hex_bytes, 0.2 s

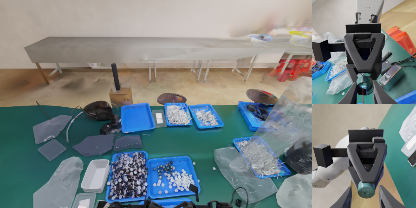R 78 686 162, -100 -1 0, 0 87 48, 31. L 53 689 163, 100 0 0, 0 51 -86, 18. Base. Camera 991, 1 62 78, 100 -1 0

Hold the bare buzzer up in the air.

800800800800800800C347FF7F6809800800800DC0800800800
